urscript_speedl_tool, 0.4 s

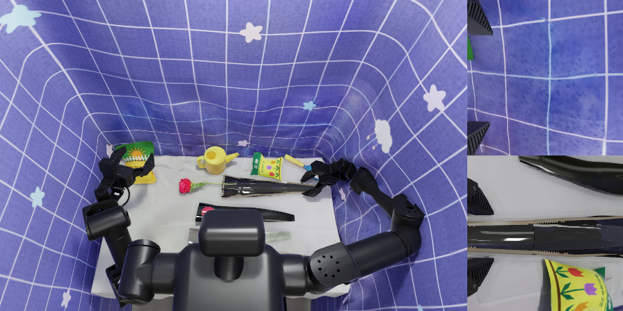R 334 1212 527, -47 88 0, 0 0 100, 60. L -358 973 585, 24 26 94, 97 1 -25, 108. Camera 1235, 1 87 50, 100 -1 0

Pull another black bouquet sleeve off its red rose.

speedl(in_tool([0.057, -0.026, -0.070, -0.01, 0.00, 0.00]), a=5) # right
rq_move(113) # right
speedl(in_tool([0.000, 0.000, 0.000, 0.00, 0.00, 0.00]), a=5) # left
rq_move(0) # left
